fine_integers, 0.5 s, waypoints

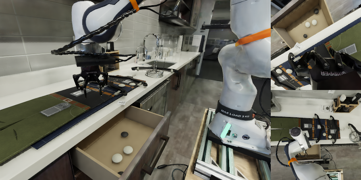R 522 306 281, -3 0 -100, 47 88 -1, 60. Camera 80 649 523, 50 -78 -37, -83 -55 3
52198,30632,28113,-7497,-30164,75,5999

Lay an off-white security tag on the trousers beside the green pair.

37955,33585,26119,-13324,-28449,35,5981
